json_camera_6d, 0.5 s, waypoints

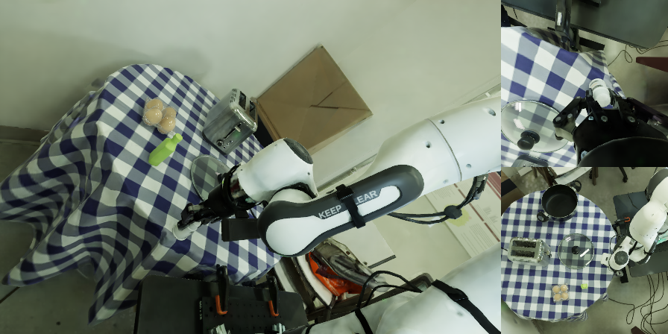R -156 145 613, -73 52 44, -60 -18 -78, 38. Camera 493, 73 -53 -43
{"arm": {"position": [-0.156, 0.145, 0.613], "rotation": [0.334, 0.833, -0.440, -0.595, -0.176, -0.784], "gripper": 0.038}}

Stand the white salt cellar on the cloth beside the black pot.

{"arm": {"position": [-0.136, 0.132, 0.602], "rotation": [0.336, 0.833, -0.439, -0.596, -0.173, -0.784], "gripper": 0.000}}
